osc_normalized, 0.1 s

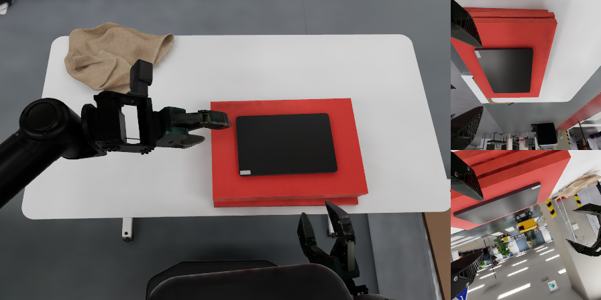R 262 -198 181, 98 15 -8, 13 -36 92, 85. L 411 1 225, 14 -78 -61, 2 -61 79, 95. Camera 147 15 884, 33 -3 -95, -3 -100 2

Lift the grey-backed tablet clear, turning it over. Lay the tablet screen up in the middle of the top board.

[0.000, 0.000, 0.000, 0.000, 0.000, 0.000, -0.78, -0.001, -0.001, -0.002, 0.000, 0.000, 0.000, -1.00]
